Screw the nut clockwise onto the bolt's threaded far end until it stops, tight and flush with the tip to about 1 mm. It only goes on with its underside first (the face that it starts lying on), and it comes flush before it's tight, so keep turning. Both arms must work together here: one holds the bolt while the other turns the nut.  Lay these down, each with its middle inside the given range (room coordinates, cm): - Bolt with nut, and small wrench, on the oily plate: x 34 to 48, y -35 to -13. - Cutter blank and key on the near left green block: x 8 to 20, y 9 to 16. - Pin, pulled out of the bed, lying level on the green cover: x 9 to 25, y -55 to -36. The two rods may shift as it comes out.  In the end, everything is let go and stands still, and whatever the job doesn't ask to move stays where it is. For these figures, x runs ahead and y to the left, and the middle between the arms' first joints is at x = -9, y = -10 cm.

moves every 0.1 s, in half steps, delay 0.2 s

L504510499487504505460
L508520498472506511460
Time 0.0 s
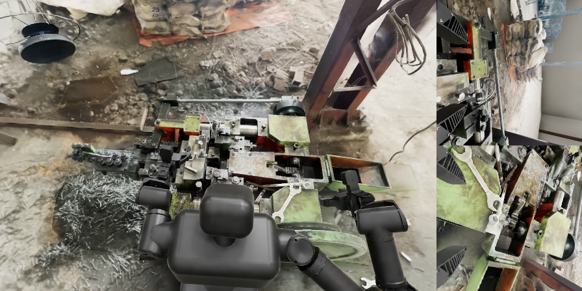C557 R623758353481582554595500532094e629725248 L459757419519526595598501480095e440788301

L506504499474508512460
L497502505482502509463e383446576
L492512500472502511479e375428588
L491514496462504513488e375410604
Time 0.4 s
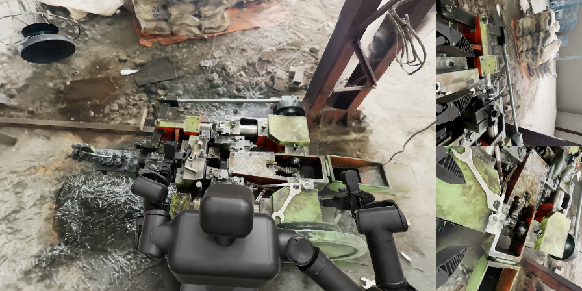C557 R623758353481582554595500532094e629725248 L463761418522539590597503475055e433784311

L490518494452506516495e357380605
L488522493447508519500e348354603
L479528491442506522500e357336598
L472536494440504525500e388334591
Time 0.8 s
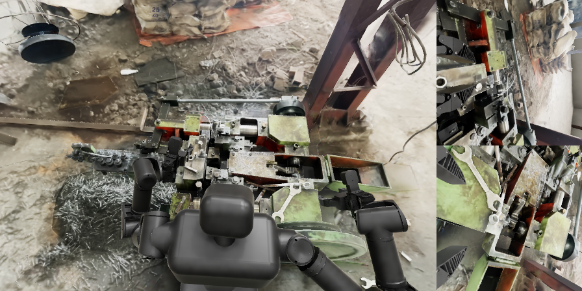C557 R623758353481582554595500532094e629725248 L467763418524551583595505470039e418774322

L473538498446502525500e431354580
L483526506462502522500
L507520502467508516500
L505518503466508514500e512424559
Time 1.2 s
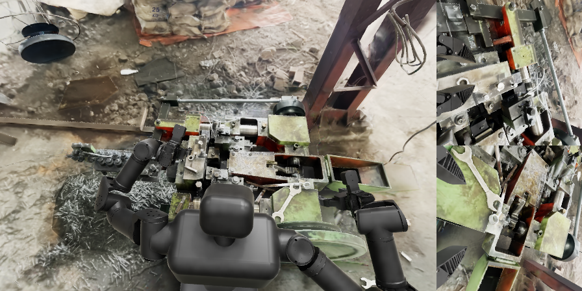C557 R623758353481582554595500532094e629725248 L465770416518580558593505463039e401748338

L507516504468506514500e518422555
L501516504469506516500
L507518502468508514500
L507518502470506513500
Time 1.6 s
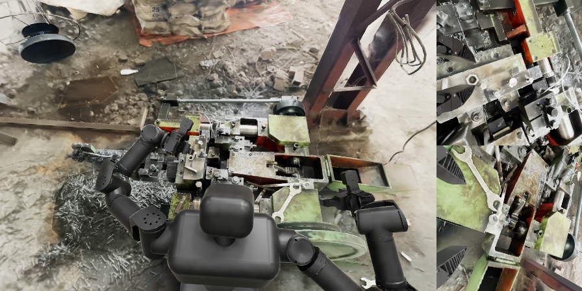C557 R623758353481582554595500532094e629725248 L466774415513593535590504456039e404734350

L503514503476504512500
L501512504482504511500
L499506504489502507500
L501506504487502507500e526456521
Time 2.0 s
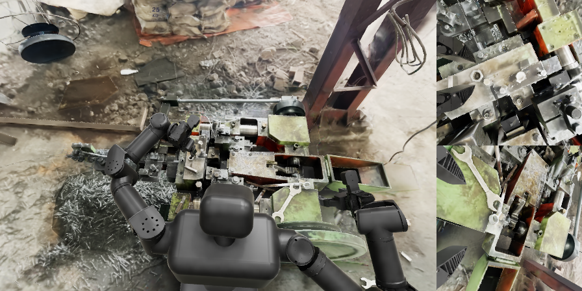C557 R623758353481582554595500532094e629725248 L468778415507599515587502451039e412724359

L502510501483504508500e539448526
L499508504482504511500
L499506502487502507500
L497502505
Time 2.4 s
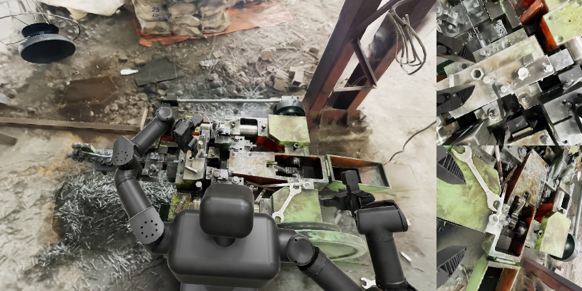C557 R623758353481582554595500532094e629725248 L469780414502600504586500449039e419717364

Le502488501
Le500488500
L499496502
hold
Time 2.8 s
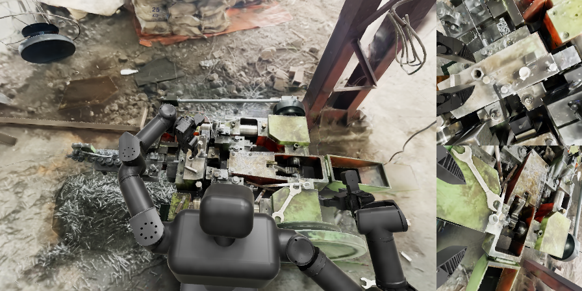C557 R623758353481582554595500532094e629725248 L469781414500600500586499448039e423715366

hold
hold
hold
hold
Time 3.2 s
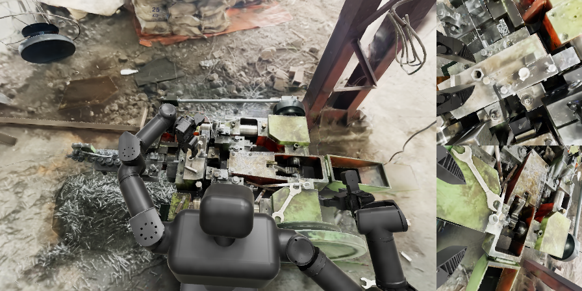C557 R623758353481582554595500532094e629725248 L469781415500600500586500448039e423714366

hold
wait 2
L502526500
L501548498
L504542493
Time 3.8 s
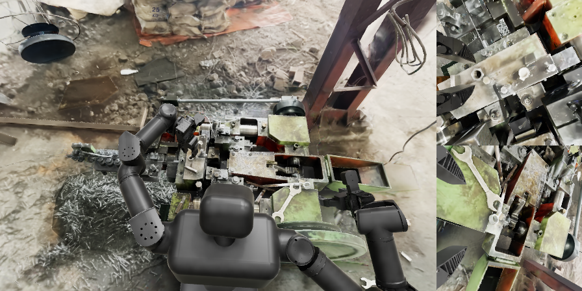C557 R623758353481582554595500532094e629725248 L469781415500600501586501448039e423714366

L504532493e498504499
L503530497e498496499
L498528499
L499524496
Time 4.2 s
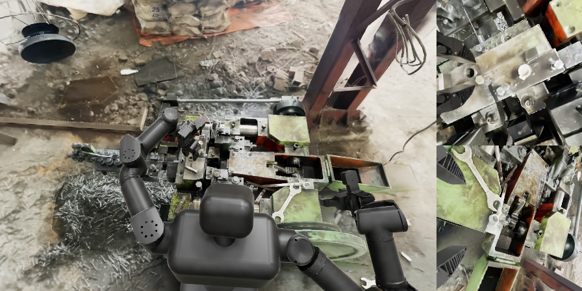C557 R623758353481582554595500532094e629725248 L470789414500600500586500448039e423719365

L501520496
L501510498500502498462
L500504498500502498462e500492500
L501502498498500500472e500488502
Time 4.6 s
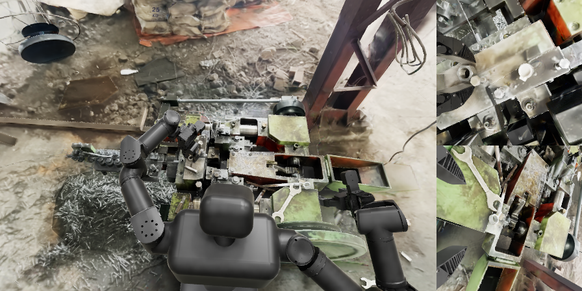C557 R623758353481582554595500532094e629725248 L469793414500600501585500448034e423720365

L500502498499500502475
L500502498500500500475
L500502498500500500475
L498488499
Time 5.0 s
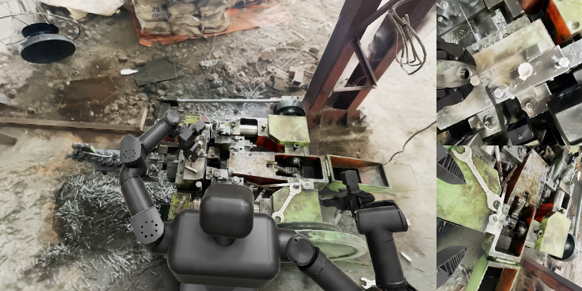C557 R623758353481582554595500532094e629725248 L470793414500600500585500447026e423718365

L498472499
L499474502
L499488504
hold
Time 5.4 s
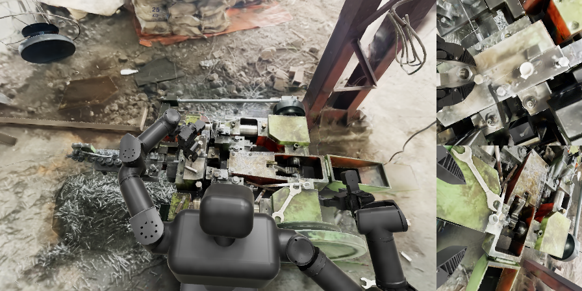C557 R623758353481582554595500532094e629725248 L470791413500600500585500448026e423717365

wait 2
L525498484
L550500467
L560500457
L538500470
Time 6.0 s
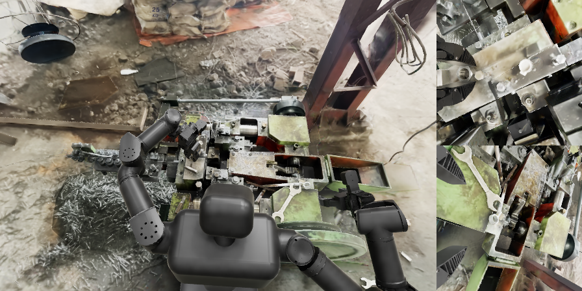C557 R623758353481582554595500532094e629725248 L473790412500600500586500448026e422716365

L522512482e502486501
L518524488e504494501
L511516493500500500515
L505506497500500500515
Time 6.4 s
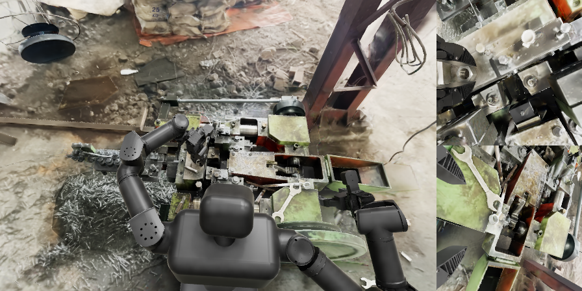C557 R623758353481582554595500532094e629725248 L480792406500600500585500448026e422714365

L502502500500500500513
L502502500500500500506
L501502498
L500502500
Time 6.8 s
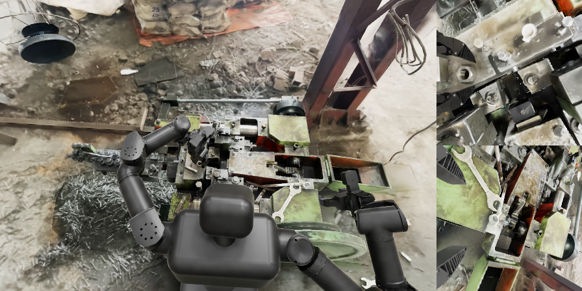C557 R623758353481582554595500532094e629725248 L481793406500600500585500448039e423714365

L500500500
hold
L500450500
L500402500
L500424508
L498474507e502470500
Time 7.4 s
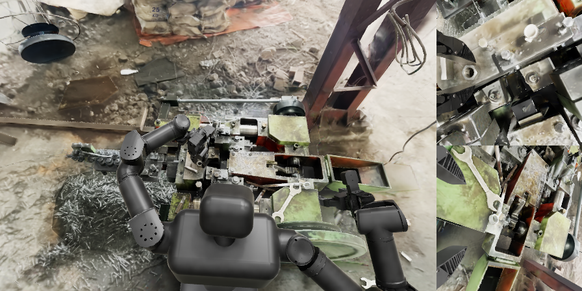C557 R623758353481582554595500532094e629725248 L482787405500600499585499448040e423712365

Le502488500
L499496502
hold
hold
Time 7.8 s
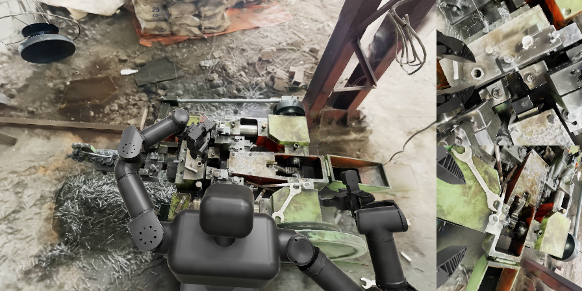C557 R623758353481582554595500532094e629725248 L481781406500600500585500448040e423706365

hold
hold
L496500499e498496499
L485500496501500504500e490490494
L463502490504498509500e476480487
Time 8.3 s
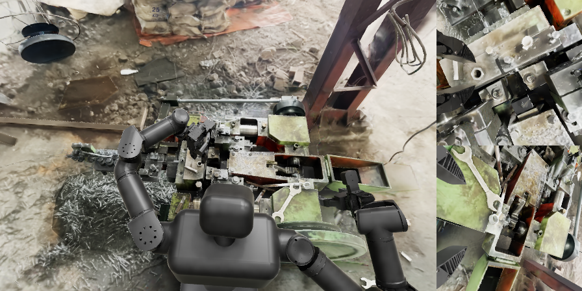C557 R623758353481582554595500532094e629725248 L481781406500600500585500448040e422705365

L446504482507496513500e464470478
L434508473508496515500e454464470
L426510458506496515500e448462463
L421514445505494513500e442462454
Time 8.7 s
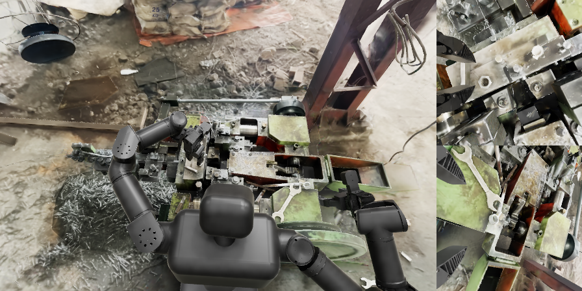C557 R623758353481582554595500532094e629725248 L474782403494600503586507450040e417701362

L422518432504492509500e440464447
L431520418501492506500e438468441
L444522406499494502500e442476438
L459524397498494499500e443482436
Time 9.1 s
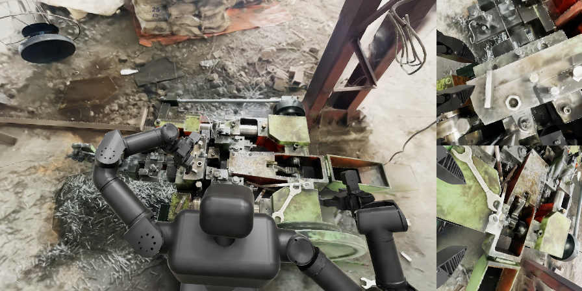C557 R623758353481582554595500532094e629725248 L459785391486599506588515455040e406694352

L476524391496494493500e447490435
L494520388495494489500e452498438
L510516395495496487500e458504444
L521510407495498487500e466510453
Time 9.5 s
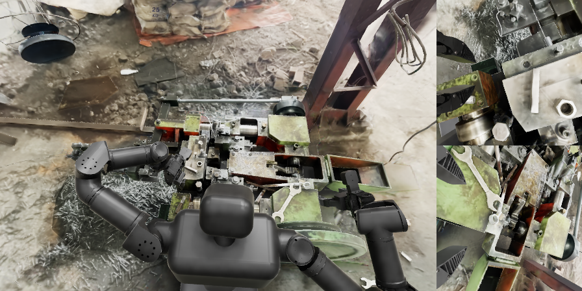C557 R623758353481582554595500532094e629725248 L452790370489599503590511459040e395691340

L524506420497498486500e474510461
L521504441498498490500e480508470
L512500464499500494500e488506482
L505500486e494504491
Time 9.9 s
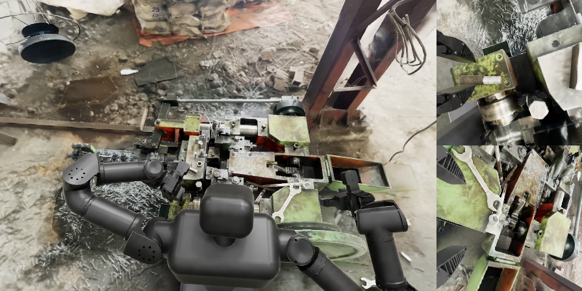C557 R623758353481582554595500532094e629725248 L456792353498600500592502461040e388692331

hold
hold
hold
hold
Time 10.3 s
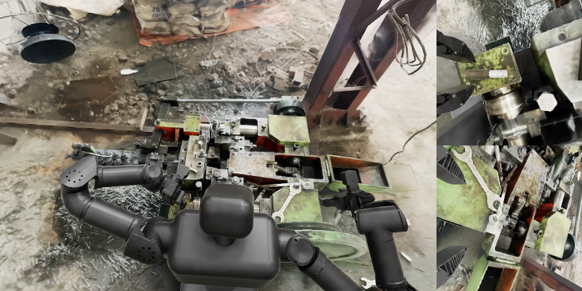C557 R623758353481582554595500532094e629725249 L457792350500600500592500460040e387693329

R499500502e503498503
R495498512500496500500e507496511
R490494525500492500500e516490523
R482490537500488502500e523486536
R474490547500484502500e528482547
R467488557500482502500e531476558
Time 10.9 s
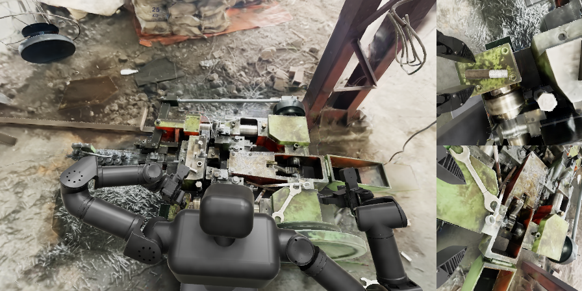C557 R621757356479582554593500536094e631723252 L457792350500600500592500460040e387693329

R456488566500478502500e534472572
R449488572499476502500e532468583
R440490576497474503500e529464594
R429490579497472503500e523460604
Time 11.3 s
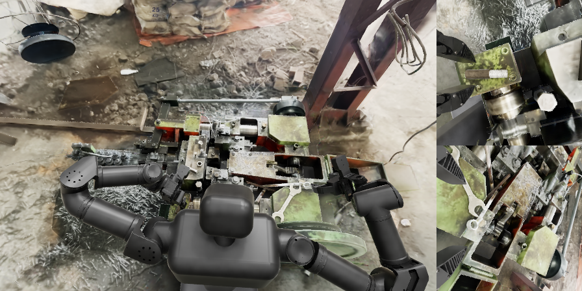C557 R613754369471581551587501549094e637718265 L457792350500600500592500460040e387693329

R416494580496472501500e514458610
R408498580496472499500e506456618
R399502578494470499500e493456623
R392508573494470499500e481456626
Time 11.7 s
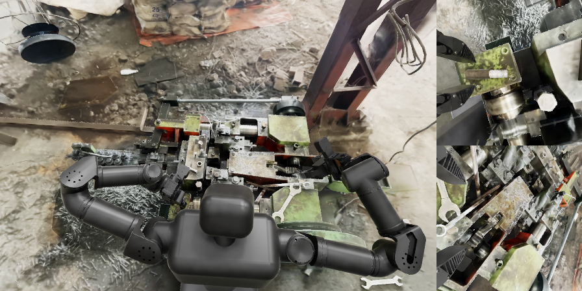C557 R598752385461582542576503565094e641710287 L457792350500600500592500460040e387693329

R383512569493470498500e467456627
R378516565493470496500e454456626
R372520558495472495500e441460623
R369528546494472493500e429464616
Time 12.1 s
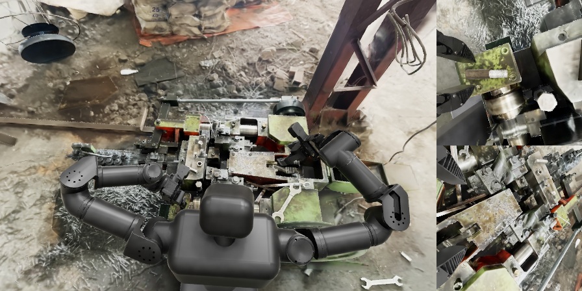C557 R574753400454584529559505580094e636701312 L457792350500600500592500460040e387693329

R367532538494472491500e418466610
R365536530494474491500e408470603
R367540522496476491500e401476592
R372542515498476490500e396480579
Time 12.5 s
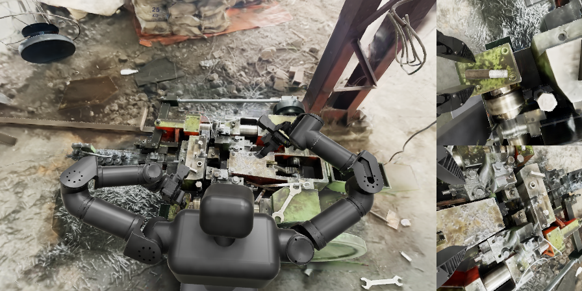C557 R546758410453587516542505591094e621693336 L457792350500600500592500460040e387693329

R376544507498478490500e393484569
R383544500500478490500e392488557
R388544496502480489500e396492546
R397542492502482491500e400496537
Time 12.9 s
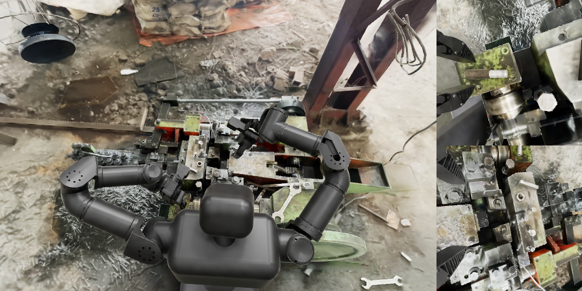C557 R520766412457590507525504597094e600689352 L457792350500600500592500460040e387693329

R406538488502482491500e408500526
R419536487502484491500e414502519
R424532483501486494500e423502512
R439528484501490496500e438504507
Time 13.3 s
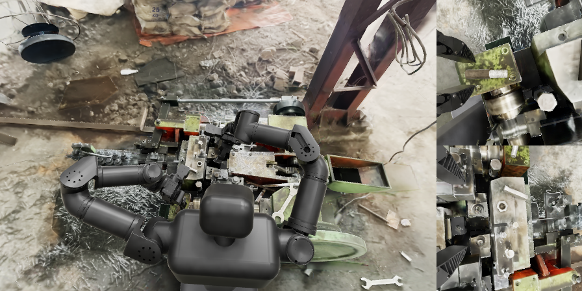C557 R498774410463593503512502599094e580688359 L457792350500600500592500461040e387693329

R454522487503492497500e451504504
R467516491501494498500e466502502
R483510496e478502501
R492504500e492502500
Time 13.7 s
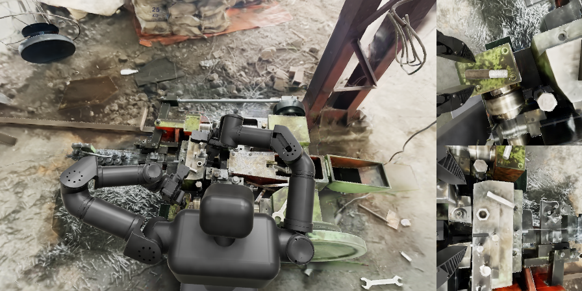C557 R487779406465594501504500600094e569689361 L457792350500600500592500461040e387693329

hold
hold
hold
hold
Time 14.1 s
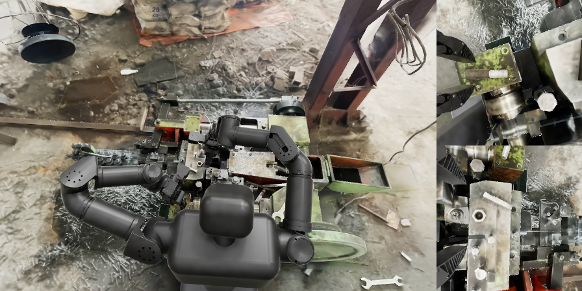C557 R485780406466594501503500600094e566689361 L457792350500600500592500461040e387693329

R496512501502498500460
R490522500500498500460
R489528498500500500460
R490530500500500500469
R494520499500500500486e500534508
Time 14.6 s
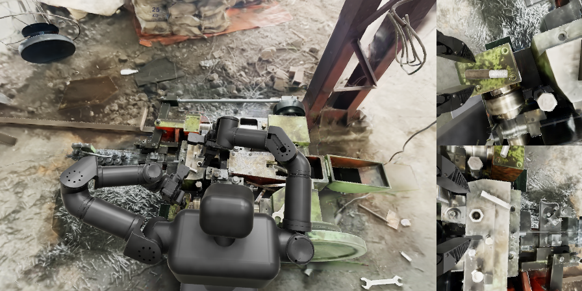C557 R484783406466594501503500600066e565691361 L457792350500600500592500461040e387693329

R496514501500500500493e504534509 L500512500
R491510498 L500524500500498500500
R493514498 L501530496
R494514499 L501530494498498500500
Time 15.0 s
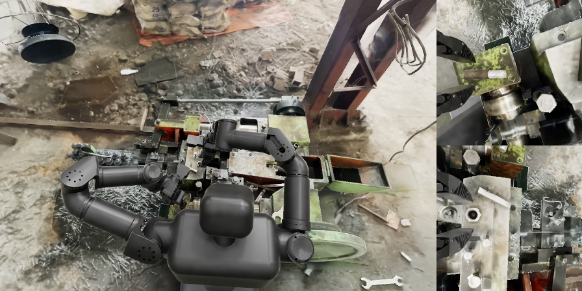C557 R482786407466594501503499600044e565696363 L457794350500600501592500461040e387694329

R494514501 L501530494
R494516501e497528505 L501530496498498500500
R496516501e499532504 L499530496
R491514496 L499530496498498500500
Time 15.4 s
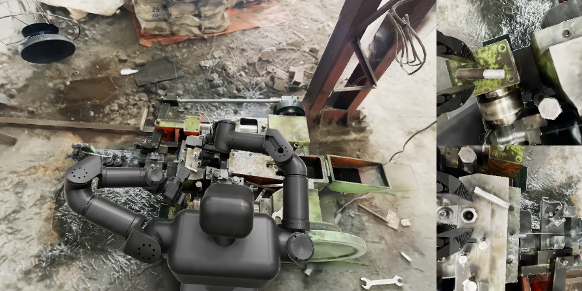C557 R481789407466594502502499600043e564698363 L458799350500600501593500462040e388696332

R496508499 L499520496
R498502499500500500460 L499508496498500500461
R500500500500500500460 L500502498500500500461
R500500500500500500466 L501500498500500500470
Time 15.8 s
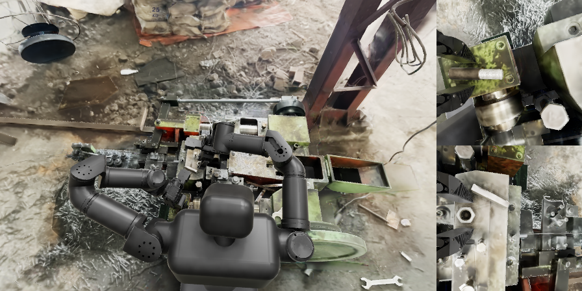C557 R480792407466594501503500600039e564702364 L458804350500600500593500464035e389697334

R500500500500500500474 L501500498500500500480
R500500500500500500474 L501500498500500500480
R500500500500500500474 L500500498500500500480
R508452500 L500464498
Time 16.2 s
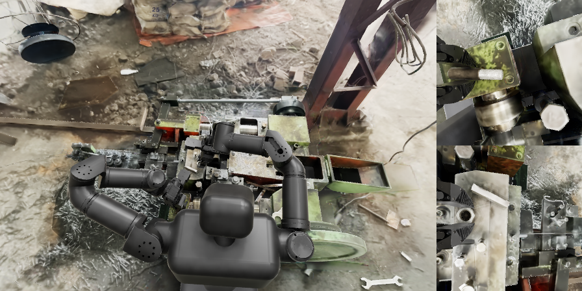C557 R480792407466594501503500600026e564701363 L458804350500600500593500464022e389697334

R516402498 L500428498
R508420506 L504446507
R501472504e506496499 L504480509
R503504497e503512503 L500496502
R499502496
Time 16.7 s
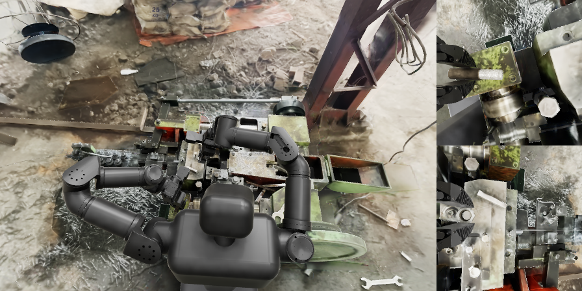C557 R482779407466594502503499600026e566695362 L458795349500600500593500464022e387695330

hold
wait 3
R507492496501488506490 L506494509500508498490
R513486495503478512490 L512488518501514498490
R518490498504480509490 L510490522502512500490
